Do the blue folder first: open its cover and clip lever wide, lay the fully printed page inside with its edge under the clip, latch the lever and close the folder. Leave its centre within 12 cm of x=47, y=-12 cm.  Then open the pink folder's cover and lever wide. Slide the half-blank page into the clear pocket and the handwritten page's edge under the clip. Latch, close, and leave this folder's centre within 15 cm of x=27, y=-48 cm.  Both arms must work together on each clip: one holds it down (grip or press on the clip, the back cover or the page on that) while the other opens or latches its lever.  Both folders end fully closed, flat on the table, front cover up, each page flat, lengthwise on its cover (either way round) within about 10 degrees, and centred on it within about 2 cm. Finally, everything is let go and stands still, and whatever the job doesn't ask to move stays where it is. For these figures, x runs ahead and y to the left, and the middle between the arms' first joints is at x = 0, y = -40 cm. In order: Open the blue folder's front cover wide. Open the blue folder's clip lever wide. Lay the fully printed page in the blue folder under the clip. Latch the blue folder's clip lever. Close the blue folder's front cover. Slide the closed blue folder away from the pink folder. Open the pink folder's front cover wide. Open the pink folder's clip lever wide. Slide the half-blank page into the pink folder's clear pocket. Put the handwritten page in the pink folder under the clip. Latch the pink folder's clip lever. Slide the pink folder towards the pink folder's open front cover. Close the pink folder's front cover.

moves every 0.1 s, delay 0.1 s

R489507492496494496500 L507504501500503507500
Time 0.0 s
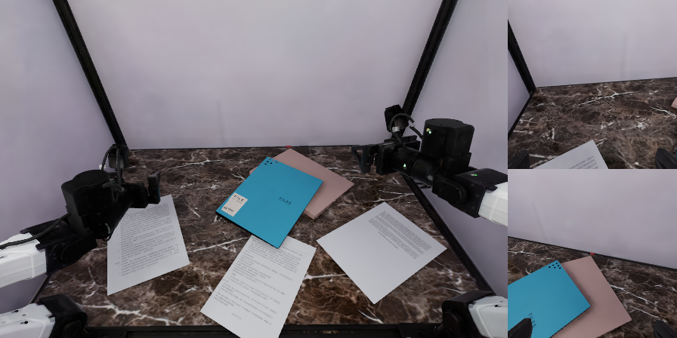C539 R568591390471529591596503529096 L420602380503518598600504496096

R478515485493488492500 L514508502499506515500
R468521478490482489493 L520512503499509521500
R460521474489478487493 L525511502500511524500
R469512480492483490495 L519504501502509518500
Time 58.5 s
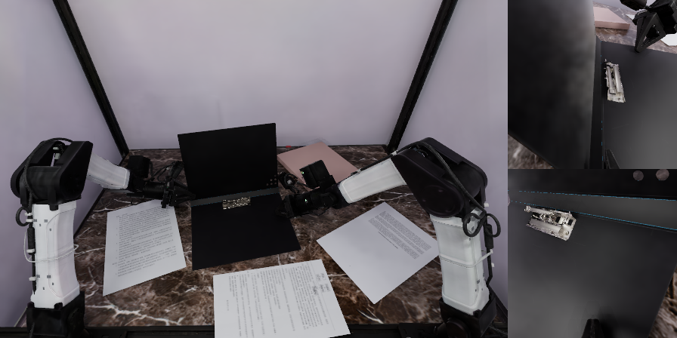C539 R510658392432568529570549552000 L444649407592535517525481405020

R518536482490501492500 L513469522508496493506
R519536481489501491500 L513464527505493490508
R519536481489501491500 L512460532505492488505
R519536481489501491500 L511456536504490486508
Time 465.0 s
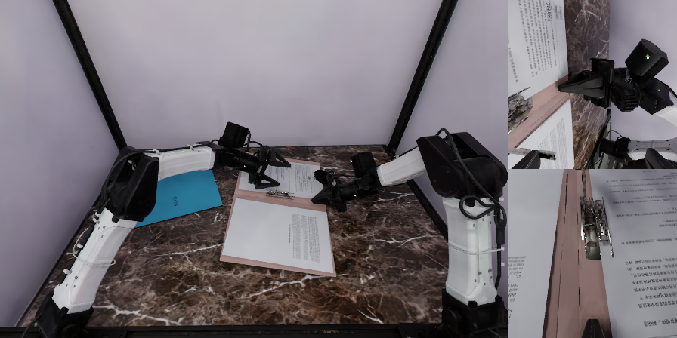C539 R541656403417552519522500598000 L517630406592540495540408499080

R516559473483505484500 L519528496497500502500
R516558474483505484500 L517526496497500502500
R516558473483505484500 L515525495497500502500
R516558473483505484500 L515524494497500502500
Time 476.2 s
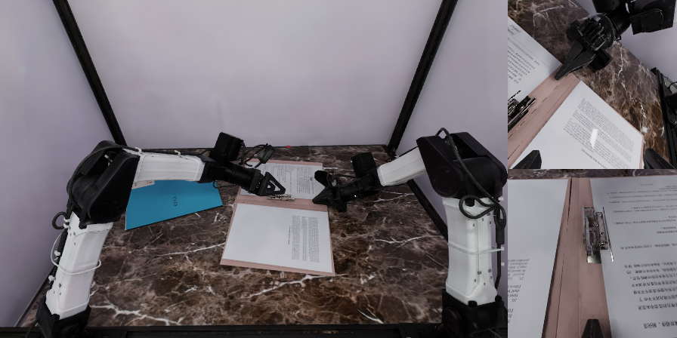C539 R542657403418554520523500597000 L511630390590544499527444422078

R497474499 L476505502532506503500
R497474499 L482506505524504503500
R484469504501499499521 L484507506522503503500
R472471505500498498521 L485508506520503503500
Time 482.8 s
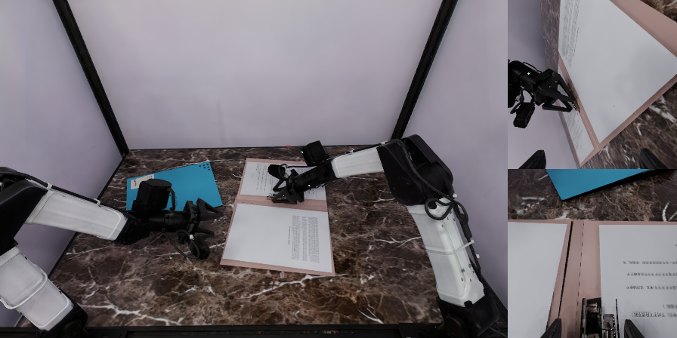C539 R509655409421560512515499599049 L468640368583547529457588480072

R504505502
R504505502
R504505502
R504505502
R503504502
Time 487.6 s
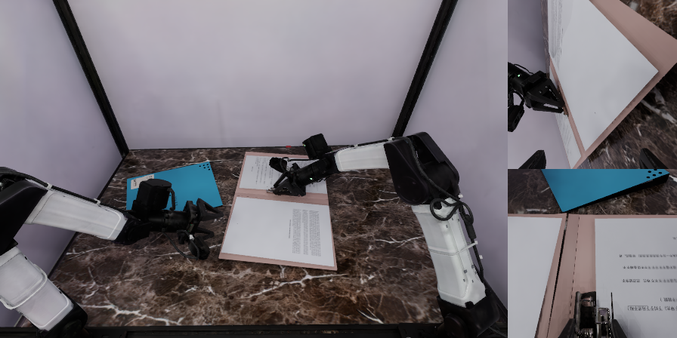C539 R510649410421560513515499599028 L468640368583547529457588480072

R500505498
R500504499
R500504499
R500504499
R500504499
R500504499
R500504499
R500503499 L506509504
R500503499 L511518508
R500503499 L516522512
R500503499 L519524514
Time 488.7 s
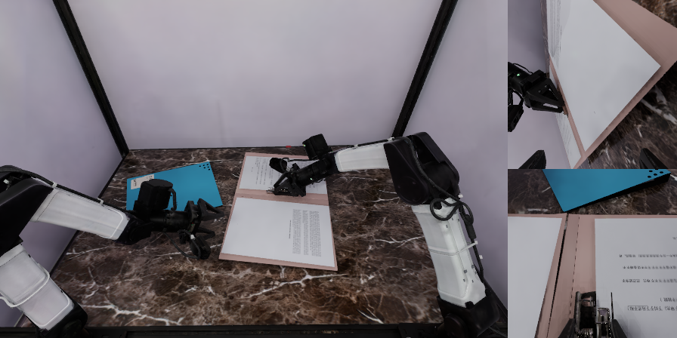C539 R510649410421560512515500599028 L469642369583548528457588480072

R501503499 L524514513
R501503499 L527506514
R500503499 L528503514501499499494
R500503499 L527504513500498500494
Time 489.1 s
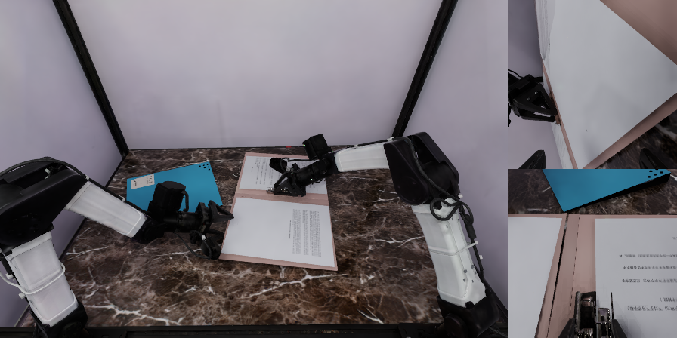C539 R510649410421560512515500599028 L475646372584547527456588482071

R500506499 L518507508
R501508500 L510509504498497501500
R501510500 L503505503491498499492
R500512501 L502500505484499497492
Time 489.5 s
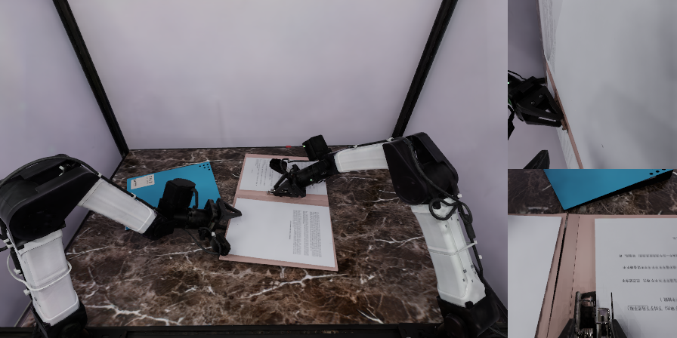C539 R510651409421560511515501599028 L480647375584547527456588482065

R500512501 L501495506478501496487
R499512502 L501492505474503495492
R499508501 L500493502473503490479
R498505500 L499496497473503487484
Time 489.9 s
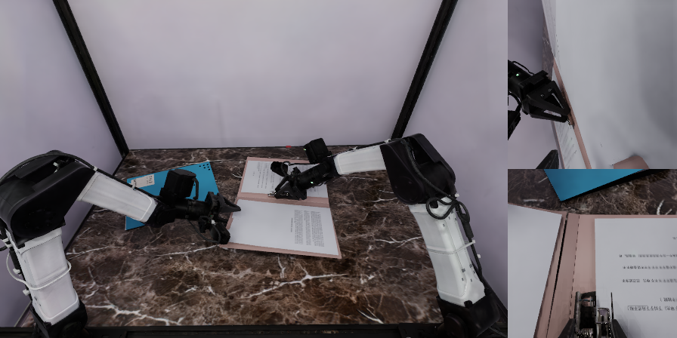C539 R511654410421561511516502599028 L481642378586547520460586470049

R498502501 L499500493475502485477
R498502501 L501497494478502483486
R498501501503500499490 L503492497483501483484
R498501501503500499490 L503492498487500484492
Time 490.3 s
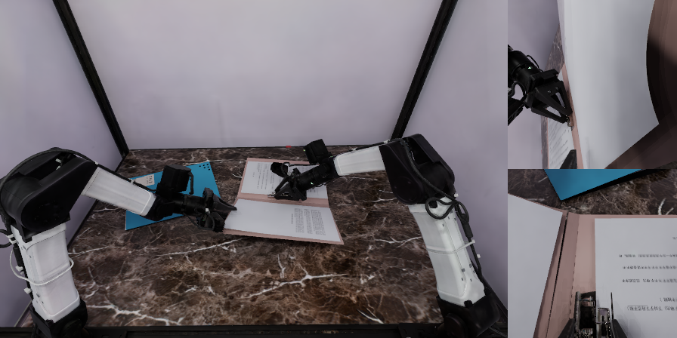C539 R511654410421560511516503599028 L479640379591540512470583452022

R499502500 L502495496491500488495
R499503499 L502493498493499489493
R499503499 L501493498493499488493
R500502499 L502491499494499487486
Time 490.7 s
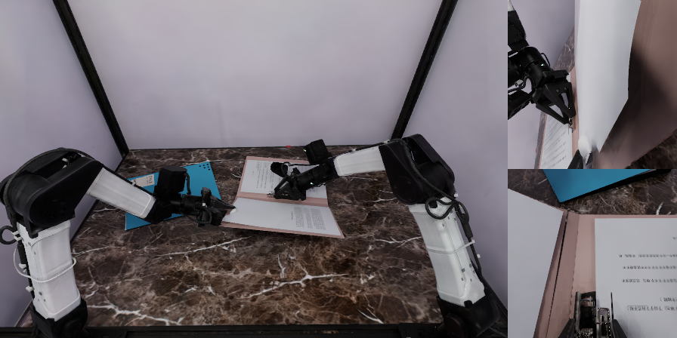C539 R511654410420559512516501599028 L479639380594532511480579442012

R500503499 L502489500496499486490
R500503499 L502490499498500488492
R500502499 L502491498500501491492
R501502499 L503492497502502493492
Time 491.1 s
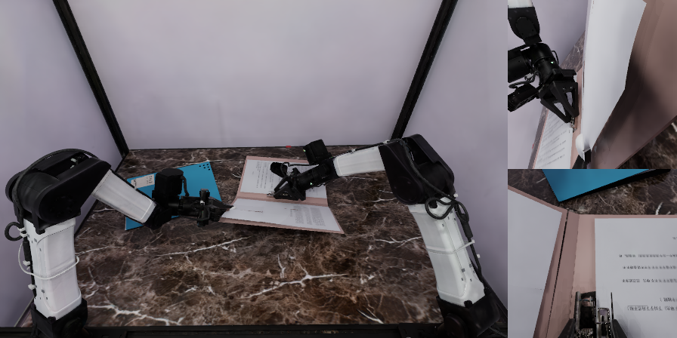C539 R510654410421560513516500599028 L479638380596525513489576436009

R501501499 L503493497504503495492
R501501499 L503494497505503496493
L503494496505503496493
R501501499 L503494496505503496493
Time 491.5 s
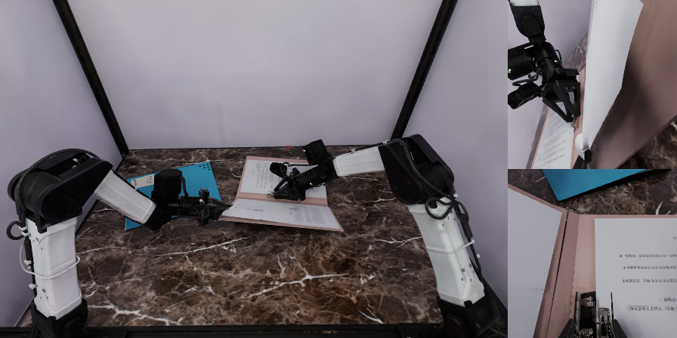C539 R510654410421560513516500599028 L479638381596523513491575434009

L503493496505503496493
L503492497505503497493
L503492498504503497493
L502491498504503498493
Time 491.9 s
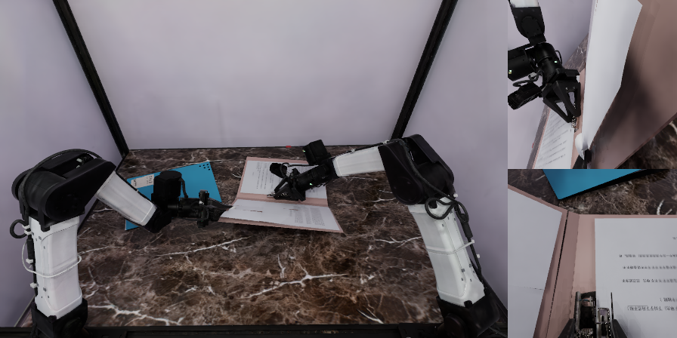C539 R510655410421560513516500599028 L479638381597522513492575435008

L503492498504503498493
L502493499503502499493
R501499503
R501497504 L500504500496499502493
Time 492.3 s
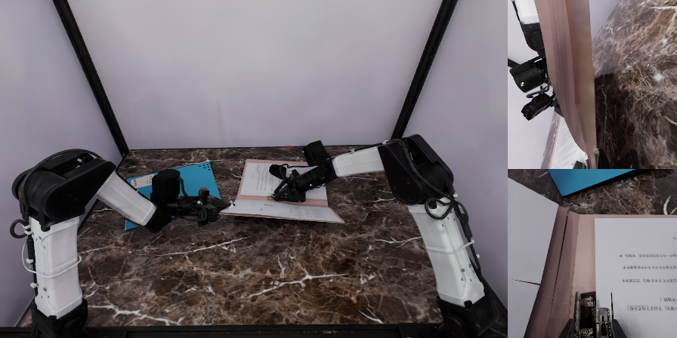C539 R510656409422561511515502599028 L479635380598517511493580440008

R500497505 L500504500496499502493
R501497504 L500504500496499502493
R500497504 L500504500496499502493
R500497504 L500503500496499502493
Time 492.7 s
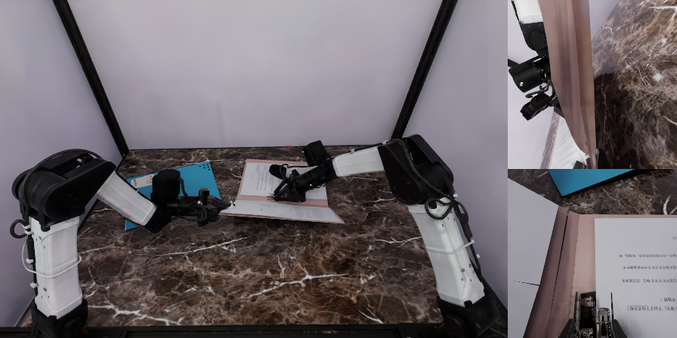C539 R510656409422562511515501599028 L479636380598518511492579440008

R500496503 L500502501497499501493
R500497503
R499497502
R499496502
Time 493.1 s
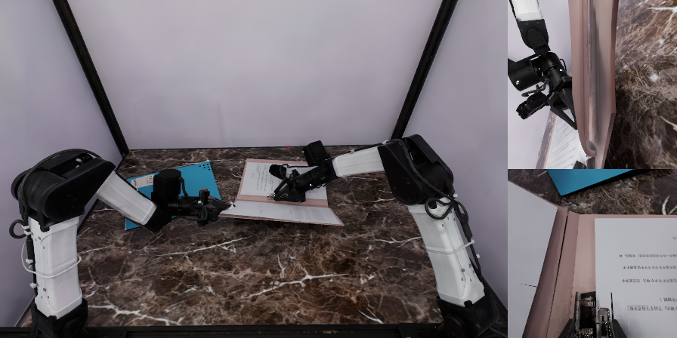C539 R510656409422561512515501599028 L479636380598519510491578438008

R499497501
R499497500
R499498500
R499498500
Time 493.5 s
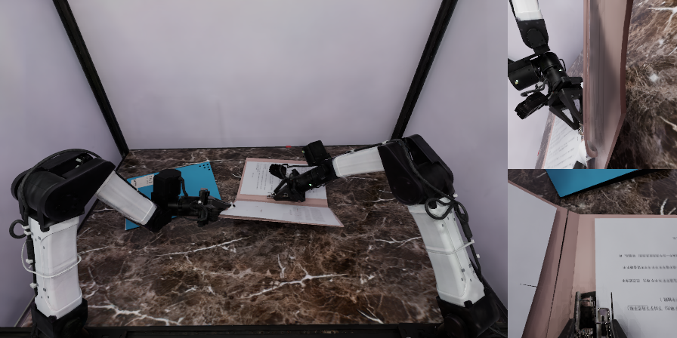C539 R510655410422561512515500599028 L479636380598519510491578438008

R499498500
R499498500
hold
R500498496 L500500497
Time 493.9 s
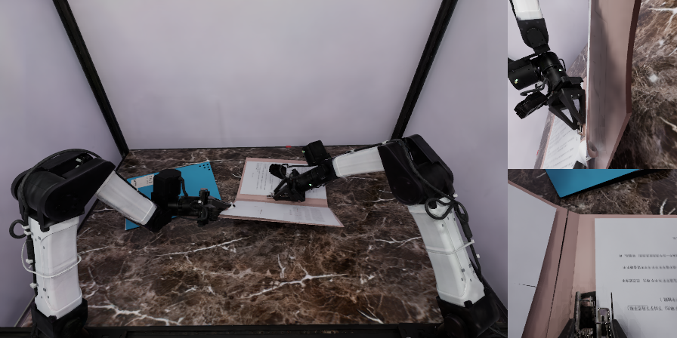C539 R510655410422561512515500599028 L479636380598519510491577437008

R500498493 L501500494
R501499488500499501490 L502500489501498500493
R502496485 L503500484
R503493484500499500490 L502501480500498500493
R503492482499498500490 L502500479
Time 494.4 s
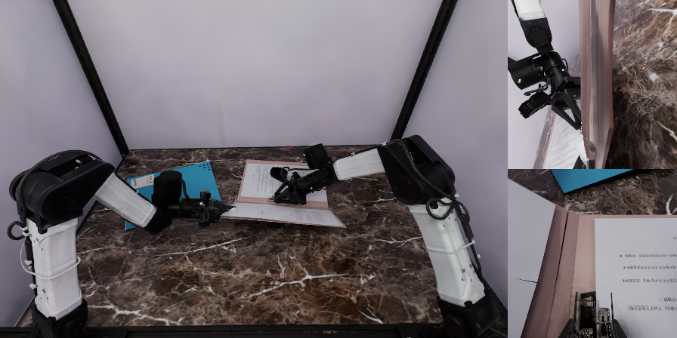C539 R511657407421560512515500599028 L480636377597520512492577437008

R502492482 L502499481
R502493480 L502498481501499499493
R502493479 L502498480
R501493479500498500490 L501498480501499499493
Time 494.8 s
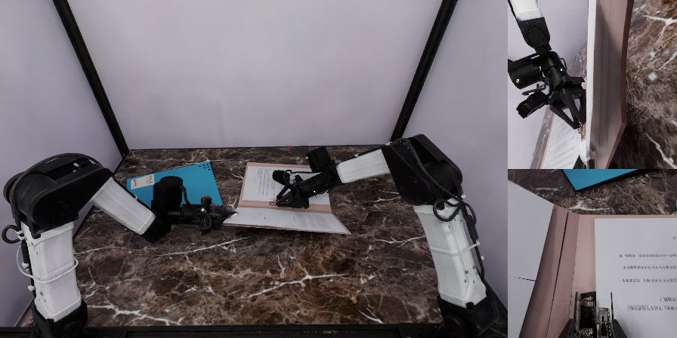C539 R512657403421560511514500599028 L482636372597521513492577436008

R500493480 L501498480501498499493
R500493480 L501499481
R500493480500498500490 L502499481
R501493481 L502498482501498499493
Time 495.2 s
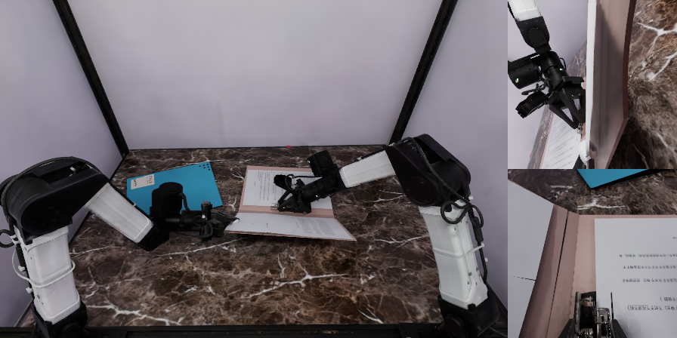C539 R513657398421560510513500599028 L483636367597521514492576436008

R500493481 L501498482
R500493480499498500490 L501498481
R500493480 L501498482501498499493
R501493481500498500490 L501498482
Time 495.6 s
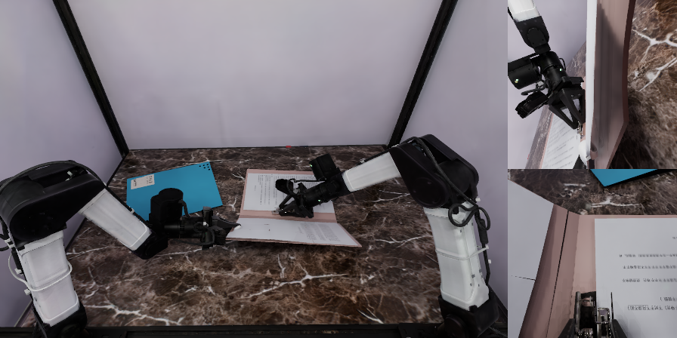C539 R514657393421560509511500599028 L484636362596522515493576435008

R501493480 L501498482
R501493480 L501498482501498498493
R500494481500498500490 L501498483501498498493
R500494481 L501499483501497498493
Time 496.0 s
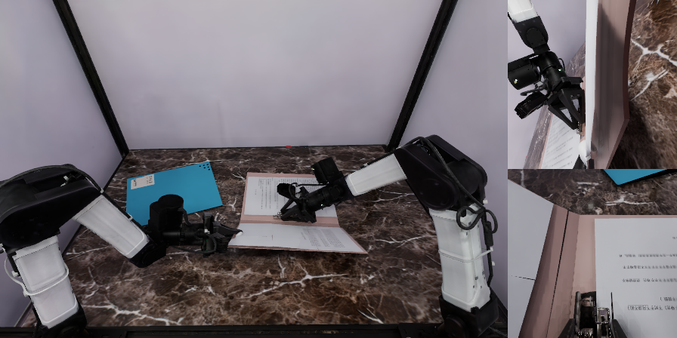C539 R515657388420560508510500600028 L485636356596522516493576435008

R500493481 L501498483501497498493
R500494480500498500490 L501498483501497498493
R500493480 L500497483501497499493
R500494481 L500497484501497499493
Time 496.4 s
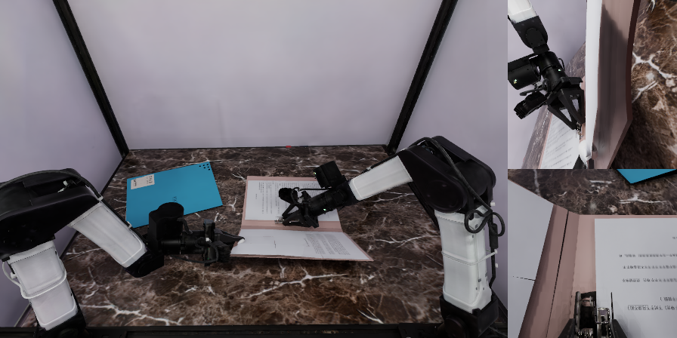C539 R515657383420560507508500600028 L487636351596522517494576435008

R500494481500498500490 L500497484500497499493
R500494482 L500499484500497499493
R501494482 L500499485500497499493
R501494482500498500490 L500499485501497498493
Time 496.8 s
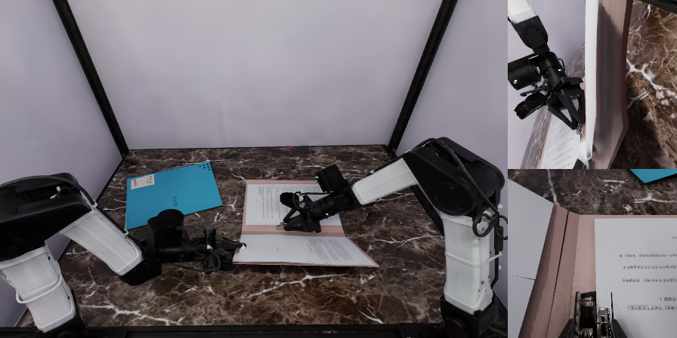C539 R516657378420560505507500600028 L488636346596523518494575434008

R501494481 L500499485501497498493
R500495482 L499499486501497498493
R500495481 L500498485500497498493
R500495482500498500490 L499498486500497498493
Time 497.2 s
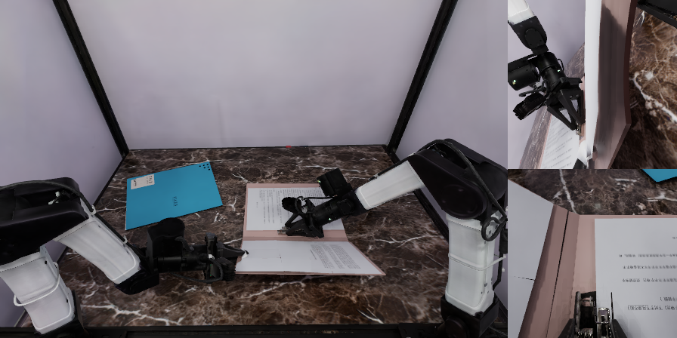C539 R517657374420560504505500600028 L489636341595523519495575434008

R499495486 L498498491500497498493
R499495488 L498498493501497498493
R499495488 L498498493501497498493
R500496486 L498498491501497498493
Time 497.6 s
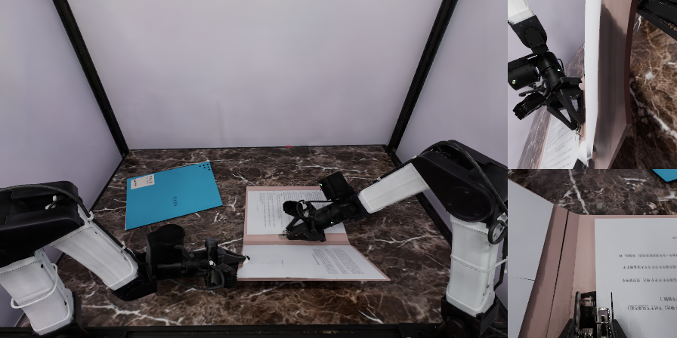C539 R517657370420560503504500600028 L490636337595523520495575434008

R499496488 L497497493501497498493
R499497490 L497497495501497498493
R499499490500499500490 L497497496501497498493
R499499491 L497498497501498498493
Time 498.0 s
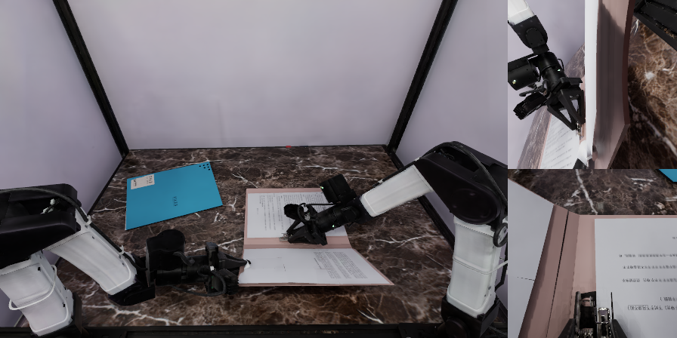C539 R517657368420560503504500600028 L491636334595523521496575434008

R499499493 L496499498
R499499494 L496498499
R499499494 L496498500
R499499494 L496498500
R499499494 L496498500
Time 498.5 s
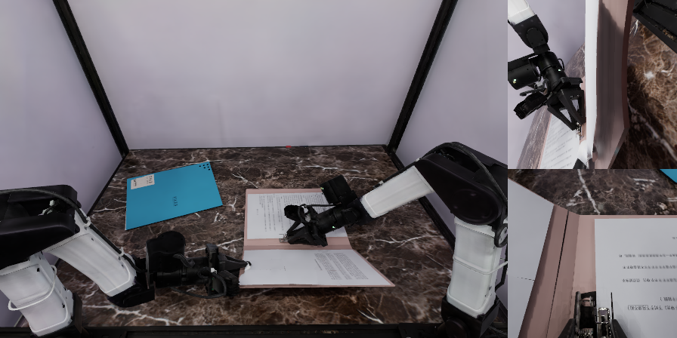C539 R517657367420560503503500600028 L491636334595523521496575434008

R499499495 L497498500
R500499497 L498498501
L499499502
hold
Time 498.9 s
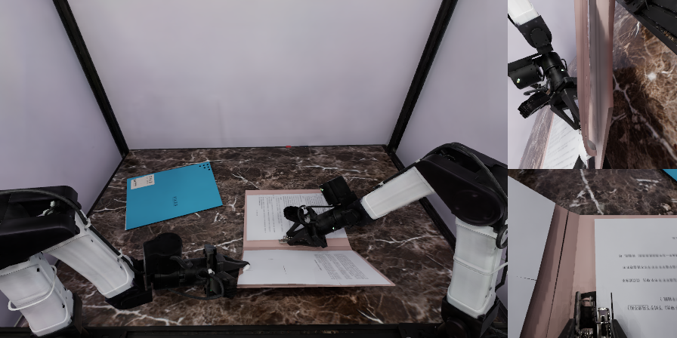C539 R517657366420560502503500600028 L490635333595522522498576435008

hold
hold
L500502501
L500503501
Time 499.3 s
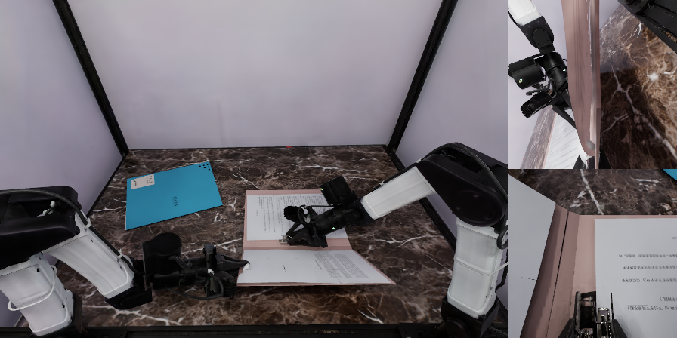C539 R517656366420560502503500600028 L490634333595521522499576435008

L500503501
L500503501
L500503500
L500503500
L500503500
L500503501
L500502500
L500502500
hold
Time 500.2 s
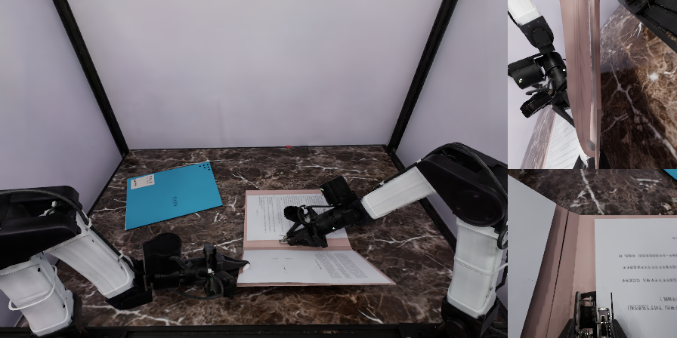C539 R517656366420560502503501600028 L490635333595521522499576435008

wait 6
R500500500500500500514
R500500500500500500512
R500500500500500500510
hold
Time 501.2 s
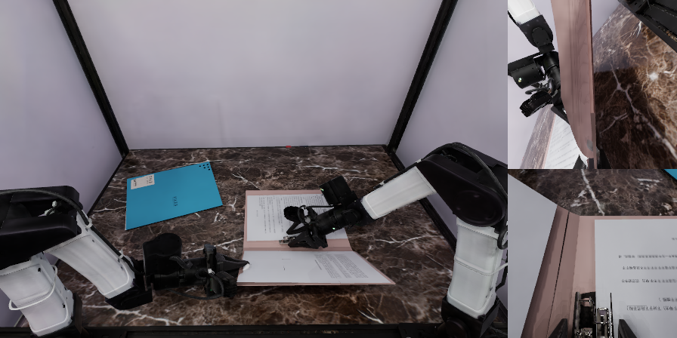C539 R517656366420560502503500600040 L490635334595521522498576435008

hold
hold
R500489500
R500477500
R500464501500500500509
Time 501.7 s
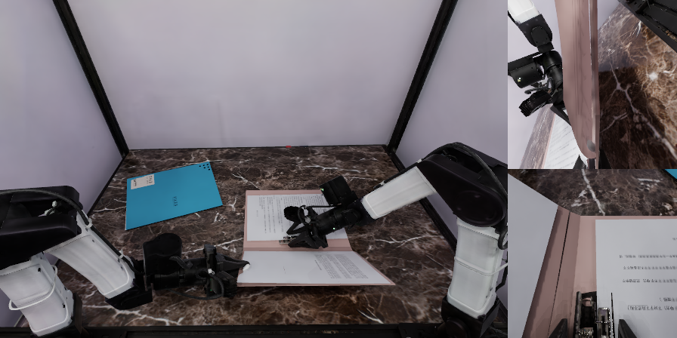C539 R517656365420560502503500600039 L490635333595521522498576435008

R500455503500500500509
R513464508500501500508
R529478510498503499500
R533493508496503498500
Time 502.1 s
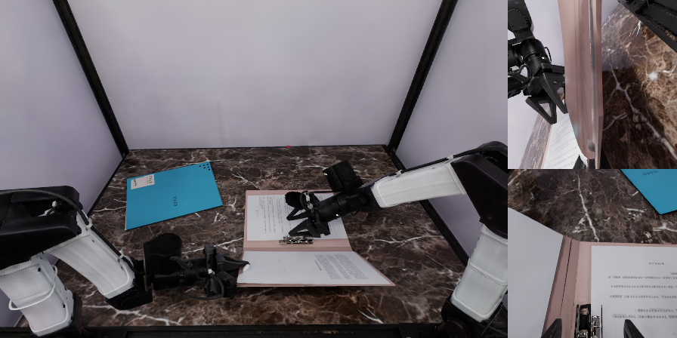C539 R517642367419558504503497600049 L490635333595521522498576435008

R540499511495503498500 L500494506494500500493
R539498509496502500500 L500490511488500500493
R538494510 L500485515484500500493
R540490513499501502500 L501479518481499498493
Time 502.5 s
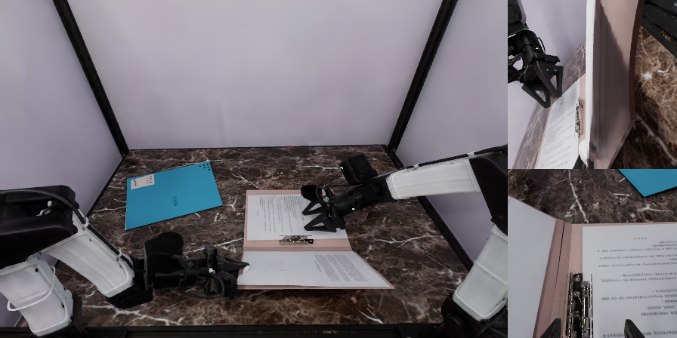C539 R530641371421561507508500600050 L490635334595524521497572431008

R540488513500500502500 L501482517478500499493
R538490511500500503500 L500488513478502500493
R539490510499500503500 L500489514477502500493
R540491509499500503500 L499489515476502500493
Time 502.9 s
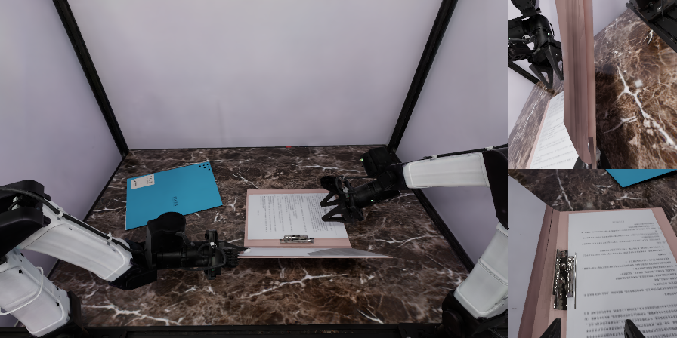C539 R543638376421560511512499599050 L490630340595526519500560420008

R537491509498500503500 L499489514477502500493
R538493509497500503500 L499489516476502500493
R539497508496500503500 L498490516476502500493
R537501506494500503500 L498491515477502500493
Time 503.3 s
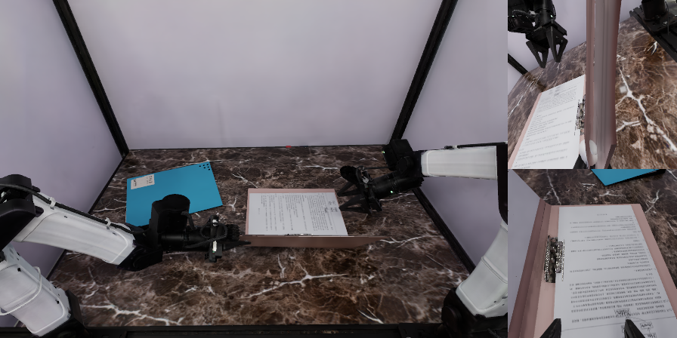C539 R555633381421559516515494599050 L491627346595529514500543410008

R539503506493501503500 L498493515476502500493
R537502505493500504500 L499496514476503500493
R535501505494501504500 L500498513477503501493
R524502502494500505500 L499499508482503501493
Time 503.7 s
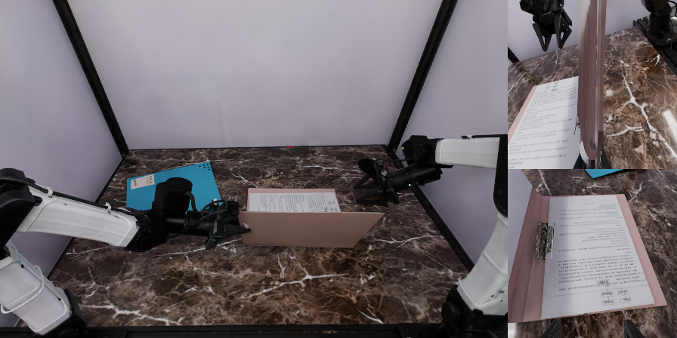C539 R568632386422560518518494598050 L491624353595531510502525403008

R519503499494500505505 L499500505484503501493
R515503499493499505505 L498501504485503500493
R516503501494500505500 L499501506486503500493
R517504502494501505500 L499500506488503500493
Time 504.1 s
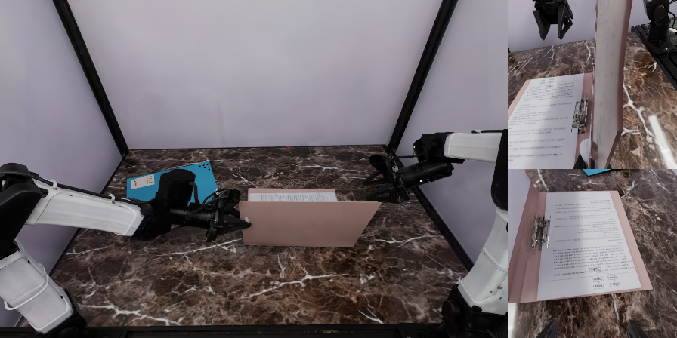C539 R575630388422559519518493598054 L491623356595532505501513401008

R513505500494501505500 L498500505489502500493
R510504499493501505500 L498500503490502500493
R509504500494501505500 L498500503491502500493
R509504500494502505500 L498499503491502500493
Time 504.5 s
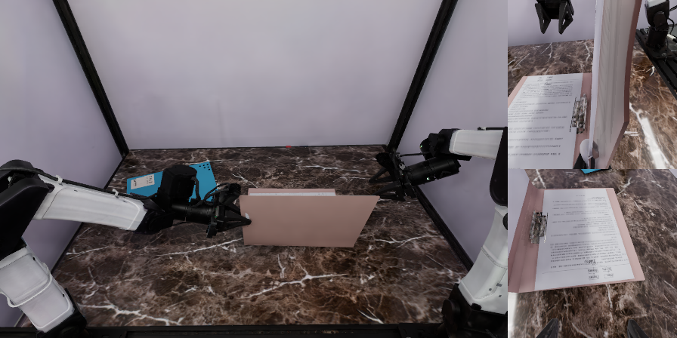C539 R579630389422559519519493598054 L491623358595532503501506400008

R510505501494502505500 L498499503492502500493
R508506500494502505500 L498499502492502500493
R505506500494501505500 L498500501494502500493
R503506499494501505500 L499500500495502500493
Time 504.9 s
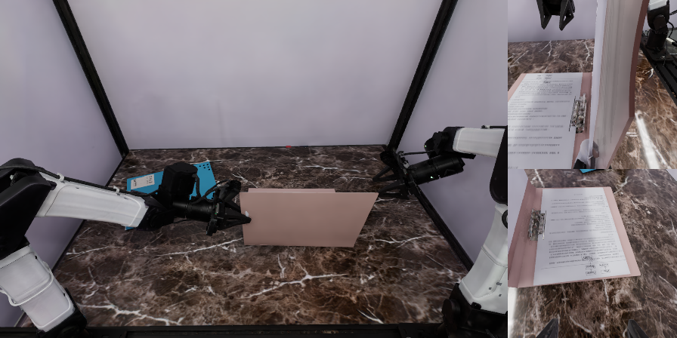C539 R582629390422559519519493598054 L491623359595532502501502400008

R501506499494501505500 L499500500496502500493
R501507499494502505500 L499500500496502500493
R501507499493502505500 L498500500496502500493
R501507499494502505500 L498500500496502500493
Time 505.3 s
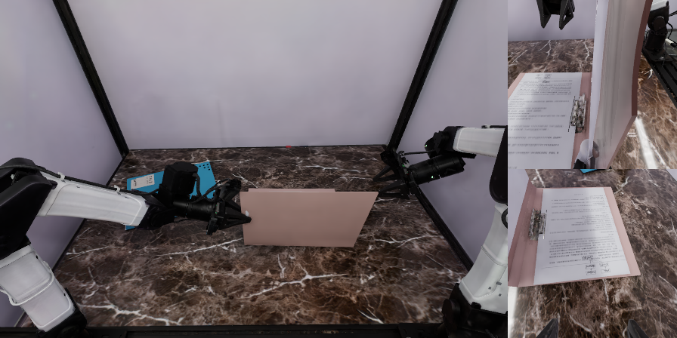C539 R582629390422559519519493598054 L491623359595532501501500400008

R501506499494502504500
R501503499496501503500
hold
hold
